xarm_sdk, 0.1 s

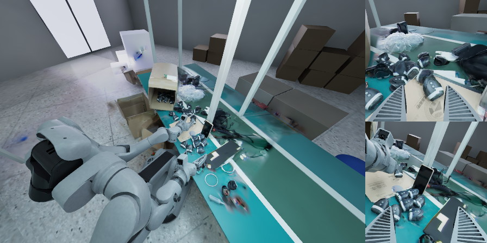R 356 -255 186, 92 1 -40, 14 -94 31, 119. L 663 -49 104, 89 9 -46, 8 -100 -3, 78. Camera -2 -358 871, 59 33 -73, 50 -87 1
right.set_servo_cartesian([355.9, -255.3, 185.5, 142.3, -60.0, 42.1])
right.set_gripper_position(841)
left.set_servo_cartesian([663.3, -49.3, 104.4, -176.3, -62.8, 1.5])
left.set_gripper_position(553)

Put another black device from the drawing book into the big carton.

left.set_servo_cartesian([662.7, -53.9, 104.0, -177.2, -63.0, 2.2])
left.set_gripper_position(567)
